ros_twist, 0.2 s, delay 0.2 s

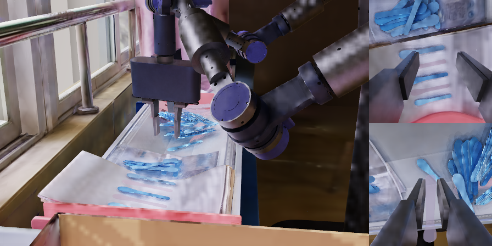R 526 -155 87, -10 2 -99, -17 -99 -1, 13. L 489 155 121, 1 -10 -99, -98 19 -2, 43. Camera 316 1157 471, 12 -94 -31, -99 -13 0

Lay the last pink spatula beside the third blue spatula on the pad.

right_twist: {linear: {x: -0.056, y: 0.103, z: 0.006}, angular: {x: -0.04, y: 0.05, z: -1.72}}
right_gripper: {position: 0.008}
left_twist: {linear: {x: -0.088, y: -0.141, z: 0.004}, angular: {x: -0.04, y: -0.01, z: 1.11}}
left_gripper: {position: 0.043}
